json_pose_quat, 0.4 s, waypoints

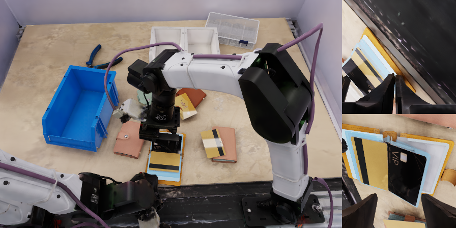R 196 -27 57, -23 13 -96, 97 -8 -24, 60. L 91 23 16, 32 -57 -76, -37 66 -66, 0. Camera -119 -15 702, 53 -2 -85, -4 -100 0
{"right": {"position": [0.196, -0.027, 0.057], "rotation": [0.125, -0.734, -0.666, 0.042], "gripper": 0.060}, "left": {"position": [0.091, 0.023, 0.016], "rotation": [0.087, -0.236, 0.907, -0.339], "gripper": 0.000}}

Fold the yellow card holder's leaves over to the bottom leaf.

{"right": {"position": [0.190, -0.025, 0.071], "rotation": [0.200, -0.720, -0.656, 0.105]}, "left": {"position": [0.091, 0.027, 0.014], "rotation": [0.088, -0.241, 0.909, -0.329]}}
